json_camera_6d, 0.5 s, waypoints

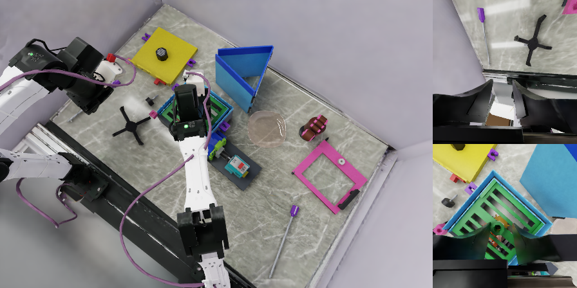R -69 -130 825, 0 -53 85, 100 -4 -2, 53. L -390 -130 730, -8 1 100, 69 72 5, 49. Camera 883, 0 -25 -97
{"right": {"position": [-0.069, -0.130, 0.825], "rotation": [-0.046, -0.845, -0.533, 0.999, -0.040, -0.022], "gripper": 0.053}, "left": {"position": [-0.390, -0.130, 0.730], "rotation": [0.722, -0.689, 0.070, 0.687, 0.725, 0.047], "gripper": 0.049}}

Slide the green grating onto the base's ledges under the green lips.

{"right": {"position": [-0.076, -0.122, 0.828], "rotation": [-0.058, -0.856, -0.513, 0.998, -0.062, -0.010], "gripper": 0.056}, "left": {"position": [-0.353, -0.078, 0.778], "rotation": [0.812, -0.551, 0.193, 0.520, 0.833, 0.189], "gripper": 0.050}}
